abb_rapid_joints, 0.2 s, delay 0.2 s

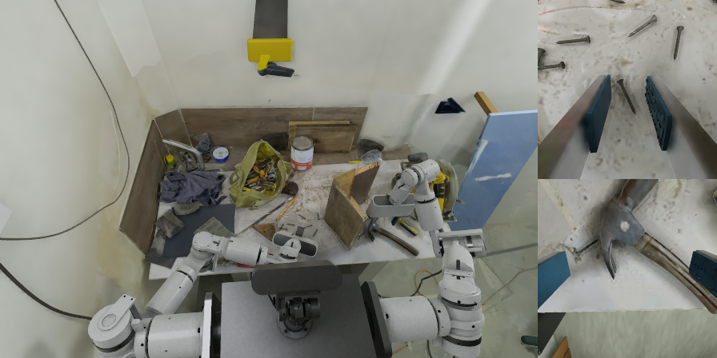R joints -50 57 79 -100 46 132 22, 403 -423 92, -2 1 -100, -2 -100 0, 94. L joints 21 115 15 -77 -40 77 -89, 386 -94 38, 49 -23 -84, -41 -91 1, 27. Camera -103 48 1203, 56 -2 -83, -7 -100 -2
T_ROB_R: MoveAbsJ [-49.7,56.7,78.6,-100.1,46.4,132.0,21.7], vmax, fine, tool0;
T_ROB_R: g_MoveTo 94.0;
T_ROB_L: MoveAbsJ [20.7,114.6,14.8,-77.4,-39.7,77.1,-88.8], vmax, fine, tool0;
T_ROB_L: g_MoveTo 27.0;

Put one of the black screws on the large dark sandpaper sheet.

T_ROB_L: MoveAbsJ [21.2,114.7,15.3,-76.9,-39.3,76.7,-89.1], vmax, fine, tool0;
T_ROB_L: g_MoveTo 26.0;
